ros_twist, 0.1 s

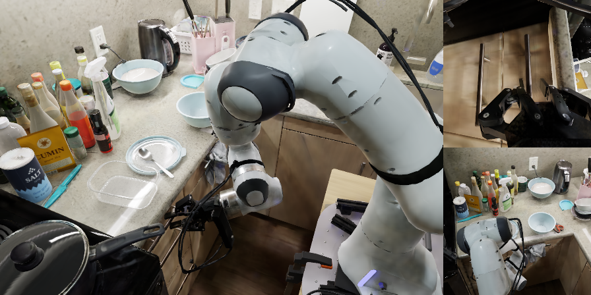R 536 54 -81, 81 52 -27, 31 1 95, 39. Camera 167 482 674, 32 -69 -65, -91 -42 0

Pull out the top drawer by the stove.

twist: {linear: {x: -0.002, y: -0.006, z: 0.001}, angular: {x: 0.02, y: 0.00, z: -0.02}}
gripper: {position: 0.040}
